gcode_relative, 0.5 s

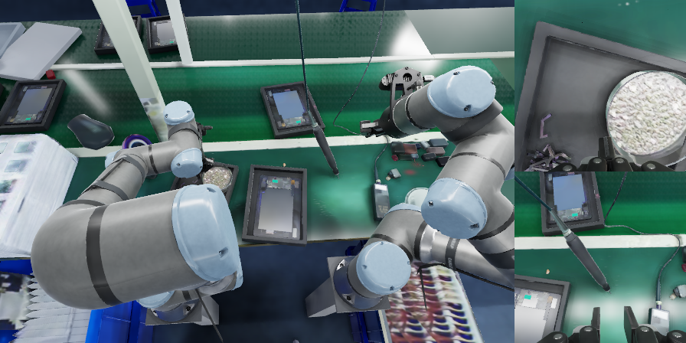R 306 -286 369, 47 0 -88, 0 -100 0, 24. L 373 217 91, 0 0 -100, -1 -100 0, 2. Camera -142 43 936, 52 -3 -85, -6 -100 0

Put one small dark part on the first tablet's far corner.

T1 G91 G1 X0.0 Y0.0 Z0.0 A0.0 B0.0 C0.0 S23.7
T2 G91 G1 X12.4 Y-147.1 Z-17.0 A0.0 B0.0 C0.0 S0.3
